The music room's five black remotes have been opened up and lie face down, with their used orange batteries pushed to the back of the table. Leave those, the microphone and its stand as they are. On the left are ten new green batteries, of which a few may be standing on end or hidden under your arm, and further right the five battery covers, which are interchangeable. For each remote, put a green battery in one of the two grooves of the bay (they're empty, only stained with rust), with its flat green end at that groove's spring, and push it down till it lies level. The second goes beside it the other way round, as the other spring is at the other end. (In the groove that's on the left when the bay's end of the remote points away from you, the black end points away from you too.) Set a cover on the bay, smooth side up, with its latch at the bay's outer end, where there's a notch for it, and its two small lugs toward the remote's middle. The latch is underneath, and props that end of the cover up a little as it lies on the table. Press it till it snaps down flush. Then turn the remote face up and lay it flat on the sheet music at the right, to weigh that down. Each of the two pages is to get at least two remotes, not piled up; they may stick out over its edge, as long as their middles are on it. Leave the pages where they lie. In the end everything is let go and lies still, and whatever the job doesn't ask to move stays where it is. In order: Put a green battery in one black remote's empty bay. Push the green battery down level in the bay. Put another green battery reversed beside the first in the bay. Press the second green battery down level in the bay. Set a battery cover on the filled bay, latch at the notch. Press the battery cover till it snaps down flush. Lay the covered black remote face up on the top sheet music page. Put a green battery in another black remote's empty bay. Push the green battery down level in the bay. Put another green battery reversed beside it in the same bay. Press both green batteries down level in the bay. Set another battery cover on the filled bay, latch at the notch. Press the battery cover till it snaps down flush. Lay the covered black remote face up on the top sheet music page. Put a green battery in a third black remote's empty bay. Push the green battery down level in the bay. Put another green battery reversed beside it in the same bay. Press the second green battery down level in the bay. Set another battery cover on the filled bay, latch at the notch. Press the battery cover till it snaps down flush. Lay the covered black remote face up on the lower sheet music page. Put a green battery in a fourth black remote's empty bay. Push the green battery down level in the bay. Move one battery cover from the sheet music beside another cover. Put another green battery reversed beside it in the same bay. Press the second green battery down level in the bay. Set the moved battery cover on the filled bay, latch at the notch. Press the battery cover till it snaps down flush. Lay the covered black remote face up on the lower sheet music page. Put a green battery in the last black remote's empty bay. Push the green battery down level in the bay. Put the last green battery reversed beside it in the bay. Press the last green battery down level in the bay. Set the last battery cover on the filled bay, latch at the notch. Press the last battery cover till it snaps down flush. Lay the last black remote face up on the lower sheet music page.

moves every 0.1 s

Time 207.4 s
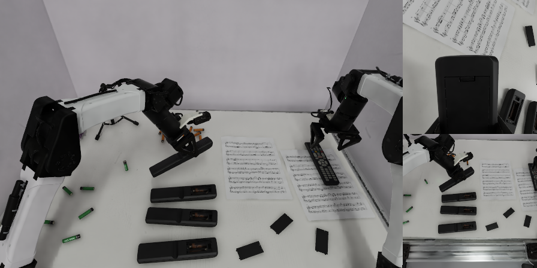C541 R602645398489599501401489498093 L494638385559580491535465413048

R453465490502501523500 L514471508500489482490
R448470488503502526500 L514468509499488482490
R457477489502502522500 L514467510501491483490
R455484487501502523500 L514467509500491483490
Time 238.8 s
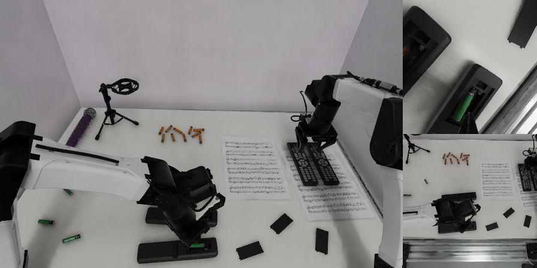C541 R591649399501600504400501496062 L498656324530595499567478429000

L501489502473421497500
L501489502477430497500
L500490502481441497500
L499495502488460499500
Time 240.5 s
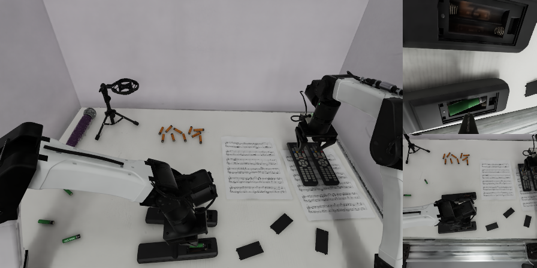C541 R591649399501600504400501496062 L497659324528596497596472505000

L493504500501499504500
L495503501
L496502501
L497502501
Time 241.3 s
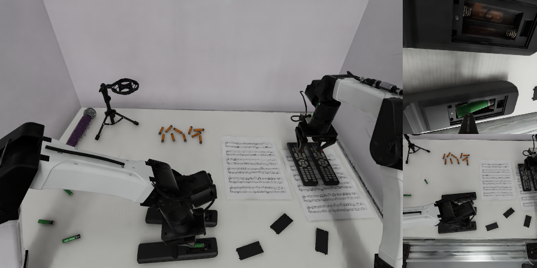C541 R591649399501600504400501496062 L495660324525597498597476506000

L501501499
L501503499
L500506499499500501500
L500509498
L500511499
L501510499499500501500
L501511498
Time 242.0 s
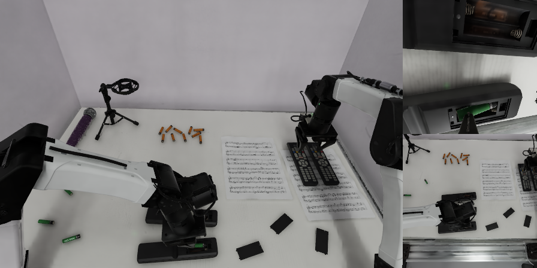C541 R591649399501600504400501496062 L495661324524597498597477506000

L500512498499501502500
L500511498
L500511498
L500510498
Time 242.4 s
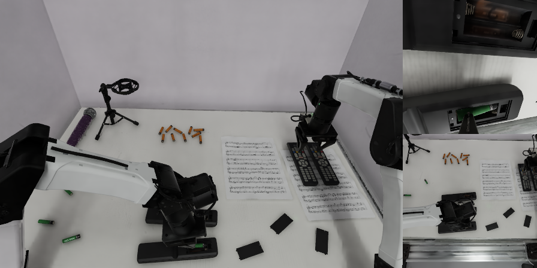C541 R591649399501600504400501496062 L495662324523597498597477506000

L500510498
L500509498
L499505498
L499505498
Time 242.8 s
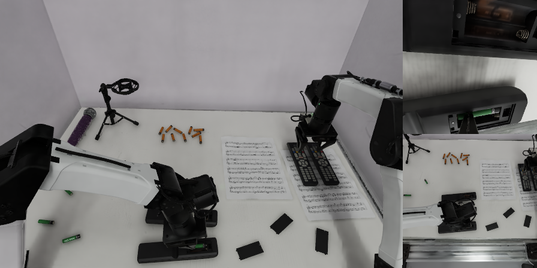C541 R591649399501600504400501496062 L495663324523597497597478506000

L499505498
L499505498
L499505498
L499505499
L499505498
L499505498
L499505498
L499505498
L501495499500500498500
L504485500501500495500
L506474501502500492500
L507462501503501489500
L511452503504500487500
L513444504504500486500
L502457504503496490500
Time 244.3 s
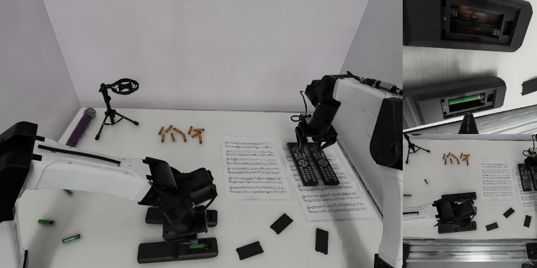C541 R591649399501600504400501496062 L497656324529596500596471506000

L490471504502493494500
L472480506502487498521
L457486508502483500521
L455488511502481500517
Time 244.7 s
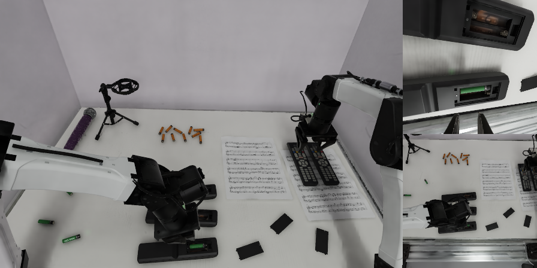C541 R591649399501600504400501496062 L491653323529596503595471513021

L454487513503480500500
L453488517503478500500
L450491516503478501500
L448492515503478502500
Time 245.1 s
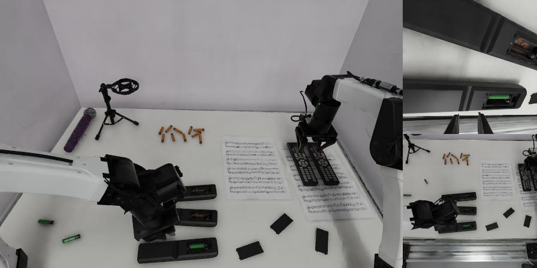C541 R591649399501600504400501496062 L478652326526596510591472529021

L447492514503478503500
L447494513502479503500
L445495512502479504500
L443496511502480504500
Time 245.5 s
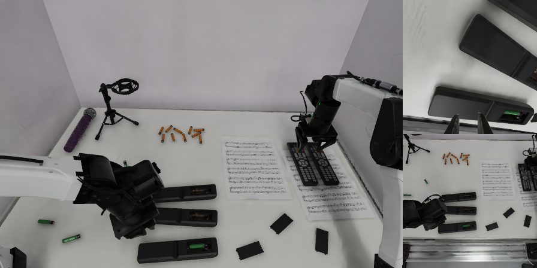C541 R591649399501600504400501496062 L465652329521596516585474545021

L444496510502481505500
L444497509502481505500
L443498509501481505500
L444499507501482505500
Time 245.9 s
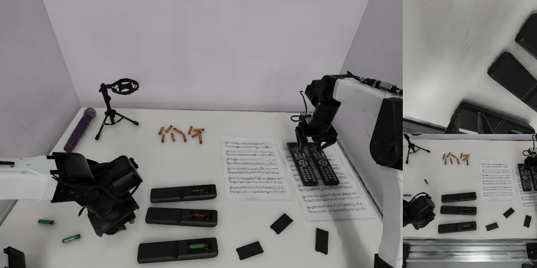C541 R591649399501600504400501496062 L451651333515597520577475559021

L443499507500482506500
L443500506500482506500
L445501505500483506500
L444501504500484507500
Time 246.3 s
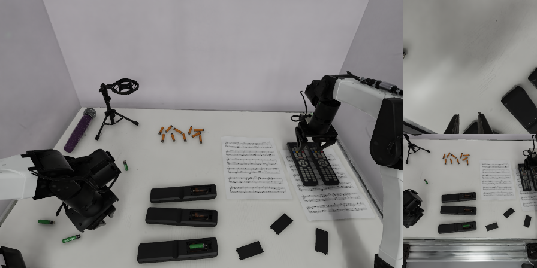C541 R591649399501600504400501496062 L437651336508597522565478572021

L445500503500485507500
L447500503500486507500
L446501502499486507500
L445502502499487507500
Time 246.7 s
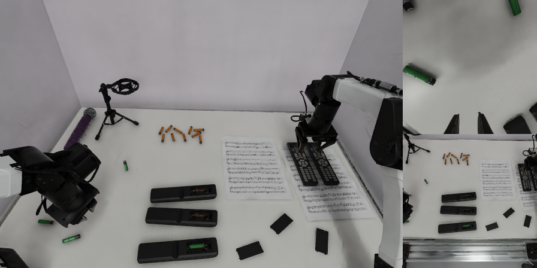C541 R591649399501600504400501496062 L423651339500597523552480583021

L448502502498488506500
L448504501497488507500
L449506501496488507500
L450508501496488507500
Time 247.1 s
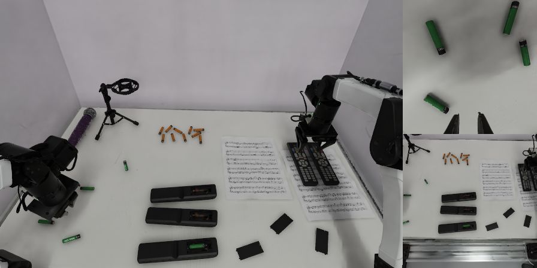C541 R591649399501600504400501496062 L409651342493597521538483591021

L451513500496487506500
L455516500497488506500
L460515502499489505500
L466513504500491504500
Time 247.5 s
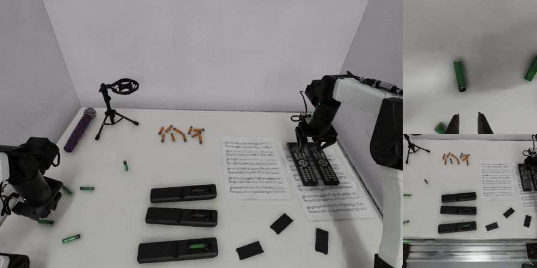C541 R591649399501600504400501496062 L396656343486598514524490597021

L476507504502495503500
L480506502502495503500
L482507500501496503500
L482508498500495503500
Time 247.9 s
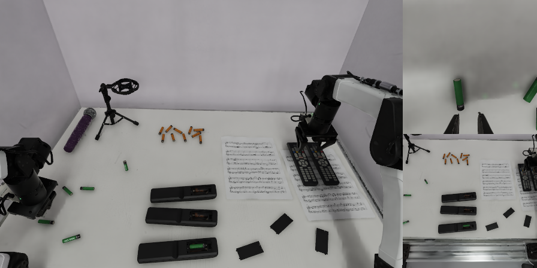C541 R591649399501600504400501496062 L391658345484598514518489598021

L483508497499495503500
L485506496500495502500
L485505496500496502500
L485505496500496502500
